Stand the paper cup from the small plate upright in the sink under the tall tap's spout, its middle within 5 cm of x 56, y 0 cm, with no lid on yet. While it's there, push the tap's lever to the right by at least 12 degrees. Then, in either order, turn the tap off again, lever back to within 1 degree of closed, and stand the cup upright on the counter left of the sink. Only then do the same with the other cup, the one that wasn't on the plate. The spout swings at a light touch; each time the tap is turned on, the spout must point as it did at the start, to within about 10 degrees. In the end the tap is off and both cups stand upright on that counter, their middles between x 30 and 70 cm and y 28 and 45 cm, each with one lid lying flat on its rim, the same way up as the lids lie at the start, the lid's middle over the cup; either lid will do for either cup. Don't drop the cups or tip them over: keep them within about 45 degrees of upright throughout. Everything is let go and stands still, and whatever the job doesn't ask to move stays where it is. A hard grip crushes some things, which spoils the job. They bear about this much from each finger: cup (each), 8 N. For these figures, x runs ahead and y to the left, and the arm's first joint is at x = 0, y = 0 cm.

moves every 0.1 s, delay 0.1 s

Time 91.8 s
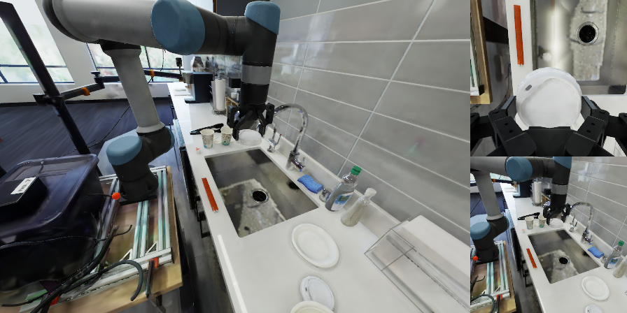C534 R513557363500600500593500537078

R496497504
R498498503
R499498502
hold
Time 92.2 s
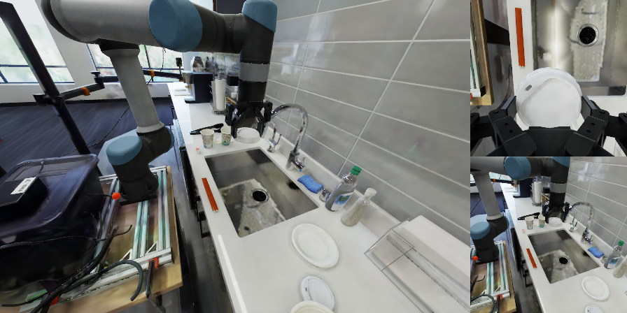C534 R512557364500600500593500537078

hold
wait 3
R501501502
R503505511500501500490
R506510524500502500490
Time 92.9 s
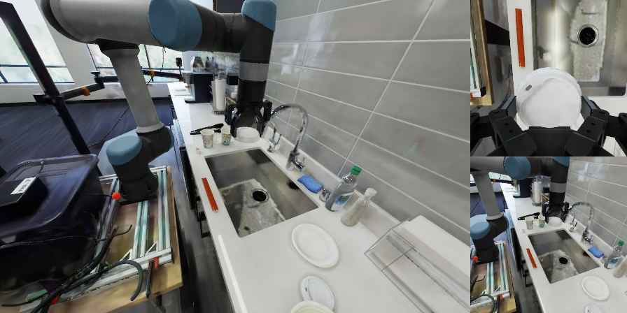C534 R512556365500600500593500537078

R509518541500503500490
R511525559500504500490
R510533577500505500490
R506539594500506500490
